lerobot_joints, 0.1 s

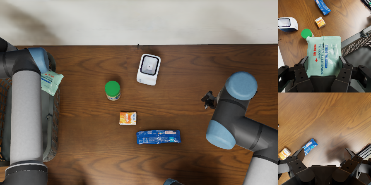R joints -205 -117 115 -88 -91 17, 328 -260 349, 0 -2 -100, -67 -74 2, 85. L joints -171 -83 93 -87 -116 131, 477 351 325, -12 -47 -88, -88 45 -12, 60. Camera 44 9 1412, 32 0 -95, -1 -100 0
{"right_j1.pos": -204.7, "right_j2.pos": -116.7, "right_j3.pos": 115.0, "right_j4.pos": -88.4, "right_j5.pos": -91.0, "right_j6.pos": 17.3, "right_grip.pos": 100, "left_j1.pos": -171.0, "left_j2.pos": -83.2, "left_j3.pos": 92.6, "left_j4.pos": -87.0, "left_j5.pos": -116.3, "left_j6.pos": 130.7, "left_grip.pos": 71}

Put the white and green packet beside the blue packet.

{"right_j1.pos": -204.7, "right_j2.pos": -116.7, "right_j3.pos": 115.0, "right_j4.pos": -88.4, "right_j5.pos": -91.0, "right_j6.pos": 17.3, "right_grip.pos": 100, "left_j1.pos": -183.1, "left_j2.pos": -91.7, "left_j3.pos": 104.7, "left_j4.pos": -102.1, "left_j5.pos": -118.8, "left_j6.pos": 107.0, "left_grip.pos": 56}
